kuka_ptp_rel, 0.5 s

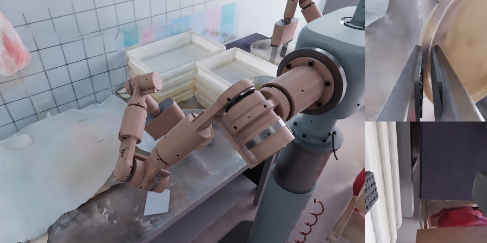R joints -41 58 78 -100 49 138 22, 428 -407 252, 1 1 -100, 4 -100 -1, 82. L joints -118 -61 129 -109 -67 94 -37, 379 273 139, -13 -47 -87, -21 -85 49, 5. Camera -238 761 898, 59 -48 -65, -63 -77 0

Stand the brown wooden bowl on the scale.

L: PTP_REL {A1 -5.31, A2 -20.32, A3 6.34, A4 17.90, A5 20.48, A6 -9.69, A7 -20.87}
L: GRIP(0.0)
